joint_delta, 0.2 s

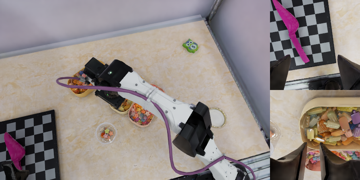R joints 40 140 136 -76 1 -3, 372 4 78, 13 12 -98, 69 -73 0, 22. L joints 25 51 59 -64 21 27, 200 349 197, 62 -11 -78, -16 -99 1, 85. Camera 152 0 740, 36 -10 -93, -24 -97 1

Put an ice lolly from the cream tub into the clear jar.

R497491483509489499501 L500500500500500500501
